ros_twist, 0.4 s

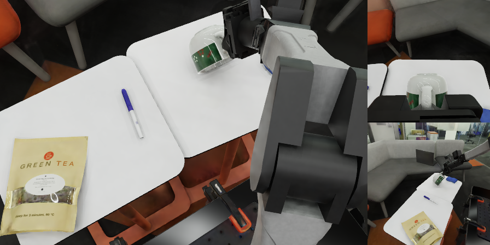R 457 -316 140, 77 1 -64, -7 -99 -10, 15. Camera 150 -1 750, 31 -20 -93, -53 -85 1

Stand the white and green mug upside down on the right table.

twist: {linear: {x: -0.102, y: 0.019, z: -0.062}, angular: {x: 0.04, y: -0.35, z: -0.06}}
gripper: {position: 0.000}
